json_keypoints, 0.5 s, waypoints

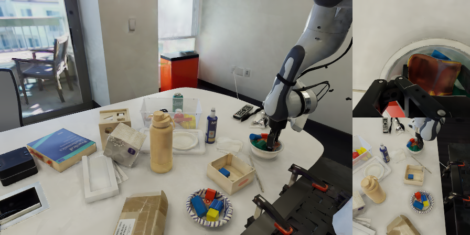R 391 -362 51, 0 -10 -99, -22 97 -10, 69. Camera 44 529 639, 66 -59 -47, -65 -76 2
{"arm": {"points": [391.5, -349.4, 170.3, 401.0, -405.1, 55.3, 380.9, -318.4, 46.5]}}

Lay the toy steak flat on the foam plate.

{"arm": {"points": [379.4, -345.2, 223.5, 387.5, -394.6, 107.9, 370.2, -320.3, 100.3]}}
